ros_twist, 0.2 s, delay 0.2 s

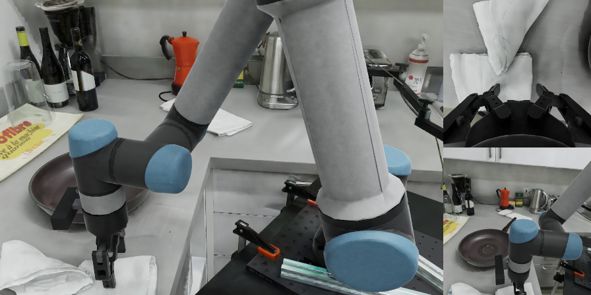R 362 279 34, 0 0 -100, 61 -79 0, 85. Camera -146 604 613, 53 -69 -49, -79 -61 0

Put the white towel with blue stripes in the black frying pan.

twist: {linear: {x: 0.000, y: 0.005, z: 0.012}, angular: {x: 0.00, y: -0.02, z: 0.00}}
gripper: {position: 0.029}
